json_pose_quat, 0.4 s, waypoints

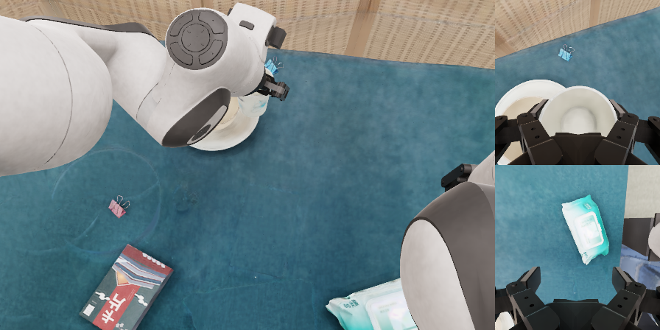R 327 -245 300, -1 -2 -100, -100 -1 1, 85. L 653 9 152, 48 -17 -86, -35 -94 -2, 67. Camera 179 -30 788, 43 5 -90, 12 -99 0
{"right": {"position": [0.327, -0.245, 0.300], "rotation": [0.009, 0.712, -0.702, 0.004], "gripper": 0.085}, "left": {"position": [0.653, 0.009, 0.152], "rotation": [0.040, 0.948, -0.175, 0.262], "gripper": 0.067}}

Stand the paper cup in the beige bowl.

{"left": {"position": [0.649, 0.088, 0.153], "rotation": [0.025, 0.957, -0.095, 0.273], "gripper": 0.068}}
